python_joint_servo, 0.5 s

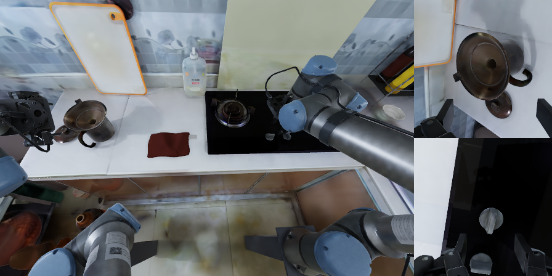R joints -69 -88 -114 -68 90 -81, 467 -345 123, 0 0 -100, 98 20 0, 55. L joints -47 -52 -131 -54 70 117, 406 467 279, 61 11 -79, -77 -14 -62, 88. Camera 72 14 697, 52 -6 -85, -5 -100 4
right.servo_j([-1.200, -1.541, -1.998, -1.178, 1.574, -1.413])
right.gripper.move(0.055)
left.servo_j([-0.814, -0.907, -2.285, -0.940, 1.228, 2.036])
left.gripper.move(0.088)

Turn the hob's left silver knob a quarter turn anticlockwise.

right.servo_j([-1.189, -1.467, -1.940, -1.311, 1.574, -1.401])
right.gripper.move(0.087)
left.gripper.move(0.087)
